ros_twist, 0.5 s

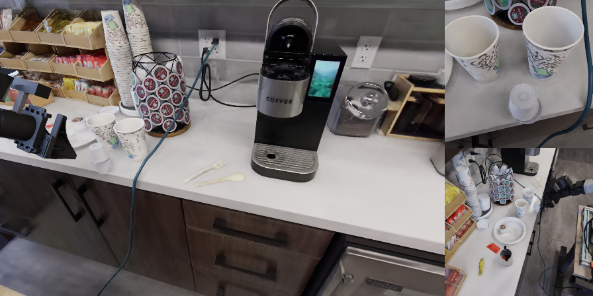R 366 -60 119, 74 -12 -66, -16 -99 0, 66. Camera 70 -580 453, 77 24 -59, 30 -95 0

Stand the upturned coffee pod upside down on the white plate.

twist: {linear: {x: 0.103, y: -0.019, z: -0.005}, angular: {x: -0.03, y: -0.13, z: -0.01}}
gripper: {position: 0.065}
